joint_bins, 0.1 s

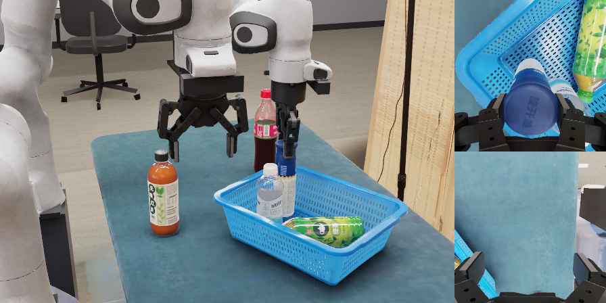R joints 0 -40 -1 -153 0 112 44, 328 -249 302, -1 2 -100, -100 -1 1, 85. L joints -16 18 -7 -110 3 127 -63, 567 9 193, -1 0 -100, -11 -99 0, 44. Camera 153 -1136 684, 22 90 -38, 97 -24 0

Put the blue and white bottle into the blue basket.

128 128 128 128 128 128 128 255 128 129 128 127 128 129 128 13
